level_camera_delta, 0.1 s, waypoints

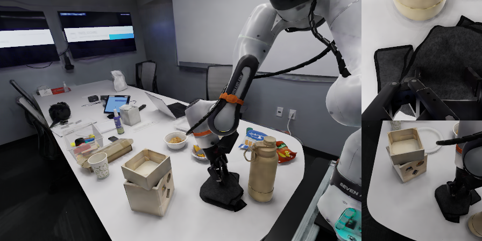R 132 545 566, 32 93 -19, -50 -1 -87, 61. Camera 603, -4 42 91, 100 10 0

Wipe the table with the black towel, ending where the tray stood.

R496508503500500499499
